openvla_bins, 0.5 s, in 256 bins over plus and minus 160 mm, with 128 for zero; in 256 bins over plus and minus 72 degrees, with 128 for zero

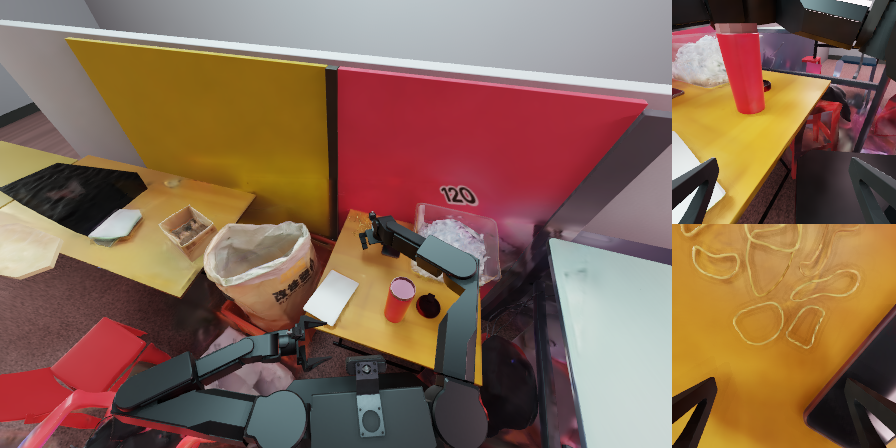R 166 90 1143, -9 53 84, 96 -17 20, 100. L -32 354 817, 98 -5 19, 16 74 -65, 99. Camera 942, -1 -66 -75

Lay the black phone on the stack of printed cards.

121 133 124 128 128 128 255 128 128 128 128 128 128 254
